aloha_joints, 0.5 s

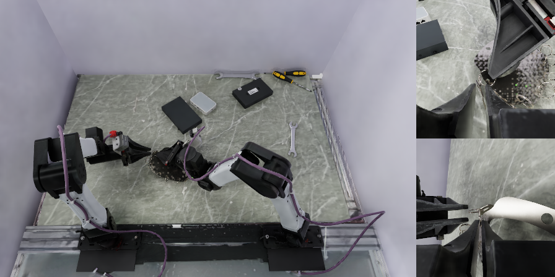R joints 59 121 55 48 14 68, 291 154 62, 69 66 -29, 12 -51 -85, 4. L joints 13 102 41 -21 85 85, 295 202 76, 24 -97 -8, -97 -23 -7, 12. Camera -175 7 957, 51 -3 -86, -1 -100 3
[0.229, 1.778, 0.724, -0.366, 1.481, 1.482, 0.14, 1.024, 2.116, 0.962, 0.845, 0.251, 1.181, 0.04]

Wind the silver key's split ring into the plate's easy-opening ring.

[0.230, 1.762, 0.695, -0.281, 1.471, 1.412, 0.06, 1.024, 2.117, 0.960, 0.870, 0.241, 1.180, 0.00]
